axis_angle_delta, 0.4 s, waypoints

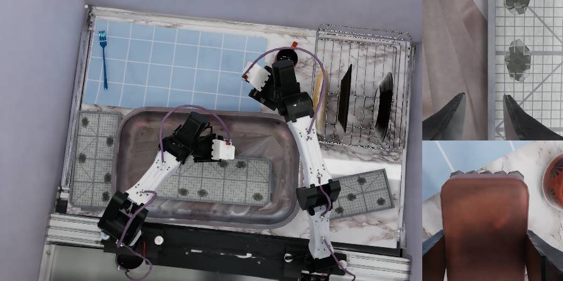R 520 -79 152, 41 39 -82, 88 -40 25, 52. L 308 64 80, 4 -71 -70, -100 -6 0, 28. Camera 148 55 1505, 14 2 -99, 13 -99 0

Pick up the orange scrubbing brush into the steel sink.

right position: -8.1 5.0 4.0; rotation: -0.07 0.02 1.00 13.7; gripper: 1.1
left position: -2.0 6.1 1.4; rotation: 0.32 0.37 0.87 29.7; gripper: 3.0
